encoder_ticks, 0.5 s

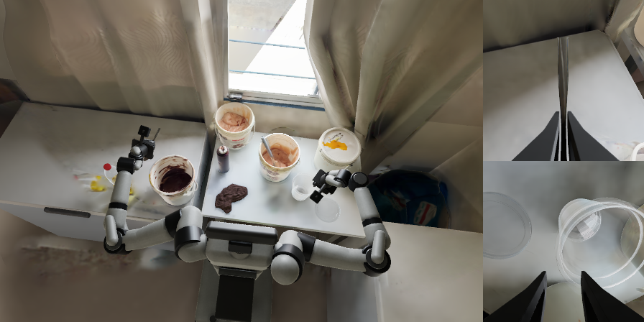R joints 51 100 66 -117 1 -48 -73, 354 -322 169, 8 13 -99, 51 85 15, 30. L joints 27 72 45 -116 59 41 -24, 469 457 211, 77 -16 -62, -24 -97 -5, 7. Camera -164 -1 1346, 46 3 -89, 11 -99 2
2626,3181,2802,718,2057,1499,1223,30,2359,2870,2557,728,2722,2517,1774,7

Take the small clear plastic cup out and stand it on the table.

2626,3181,2802,718,2057,1499,1223,30,2193,2768,2361,900,2803,2523,1922,0
